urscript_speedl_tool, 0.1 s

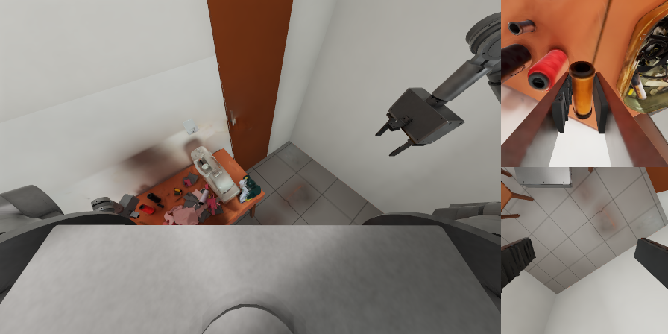R 525 405 365, 1 100 -1, 0 1 100, 96. L -699 882 202, -21 98 4, -16 1 -99, 18. Base. Camera 1038, 0 85 53, 100 0 0

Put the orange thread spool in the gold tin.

speedl(in_tool([0.000, 0.000, 0.000, 0.00, 0.00, 0.00]), a=5) # right
rq_move(0) # right
speedl(in_tool([-0.068, 0.259, 0.061, -0.16, 0.01, -0.71]), a=5) # left
rq_move(226) # left
set_base([0.000, 0.000, 0.00])
